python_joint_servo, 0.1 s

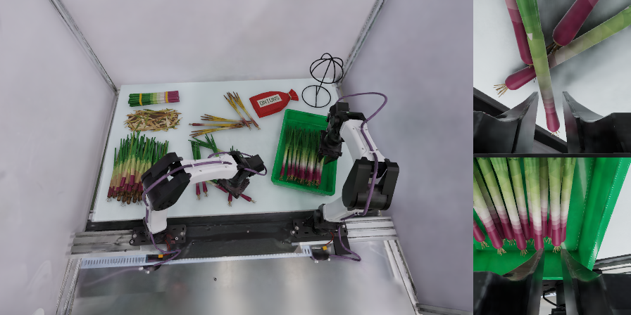R joints -9 86 65 -62 1 8, 244 -339 105, 11 -3 -99, -29 -96 0, 20. L joints -63 111 74 -58 -9 -114, 151 0 27, 11 14 -98, 77 -64 0, 29. Camera -169 13 963, 45 -1 -89, -5 -100 -1
right.servo_j([-0.149, 1.508, 1.137, -1.087, 0.019, 0.146])
right.gripper.move(0.020)
left.servo_j([-1.102, 1.931, 1.291, -1.009, -0.159, -1.981])
left.gripper.move(0.029)

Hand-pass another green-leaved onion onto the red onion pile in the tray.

right.gripper.move(0.019)
left.servo_j([-1.103, 1.936, 1.288, -1.011, -0.155, -1.978])
left.gripper.move(0.028)
